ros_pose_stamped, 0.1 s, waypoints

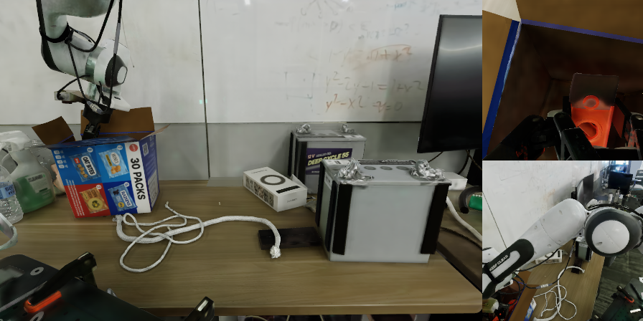R 475 518 186, -31 26 -91, 68 73 -2, 45. Camera 11 -261 424, 84 43 -33, 45 -89 -2
pose: {position: {x: 0.4748, y: 0.5184, z: 0.1860}, orientation: {x: -0.359, y: -0.910, z: -0.065, w: 0.198}}
gripper: {position: 0.0445}

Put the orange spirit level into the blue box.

pose: {position: {x: 0.4757, y: 0.5180, z: 0.1190}, orientation: {x: -0.359, y: -0.916, z: -0.064, w: 0.169}}
gripper: {position: 0.0044}
